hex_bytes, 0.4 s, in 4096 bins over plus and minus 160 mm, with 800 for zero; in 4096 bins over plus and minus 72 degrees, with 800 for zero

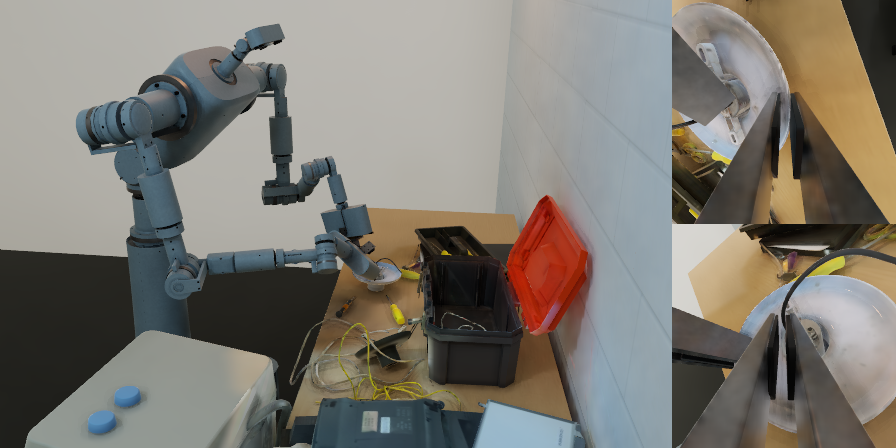R 102 806 1850, 43 55 72, 63 39 -67, 5. L 66 821 1896, 27 94 -20, -73 33 59, 7. Camera 878, 0 34 94, 100 0 0

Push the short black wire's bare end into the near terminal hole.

8077FD7FF800800800E98800800800800800800FFF
